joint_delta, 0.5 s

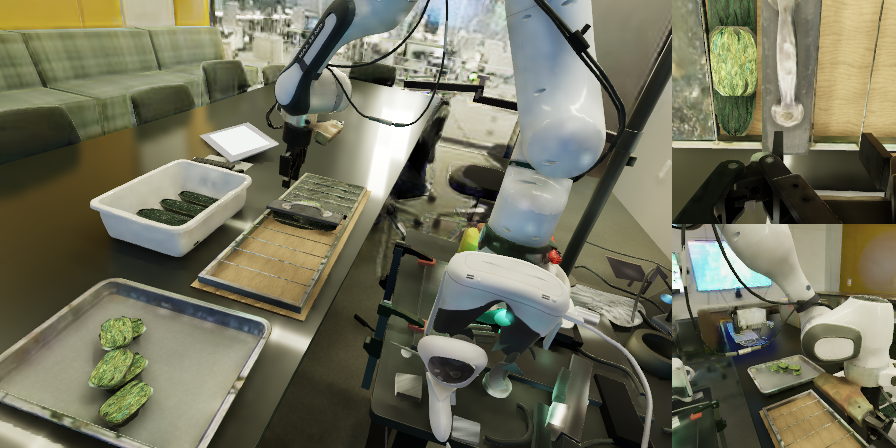R joints -2 26 -12 -123 15 152 -32, 564 -146 150, 7 1 -100, -12 99 0, 59. Camera 123 716 586, 28 -82 -50, -92 -38 12

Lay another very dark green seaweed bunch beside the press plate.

R554549507584489481577499
